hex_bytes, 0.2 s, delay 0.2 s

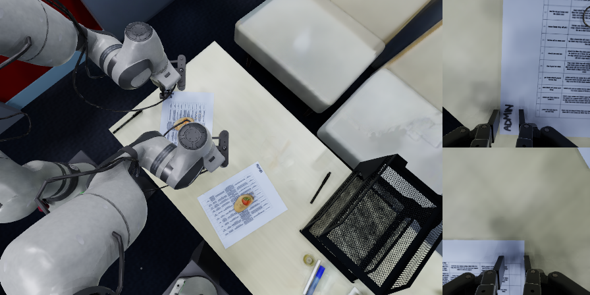R -71 837 134, 0 100 3, -3 3 -100, 28. L -219 838 396, 0 100 -3, 1 -3 -100, 29. Camera 852, 0 98 19, 100 0 0

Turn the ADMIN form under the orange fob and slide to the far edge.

7CC82B7FE803826778AE98057FF7FA7FF80E7B8AD9
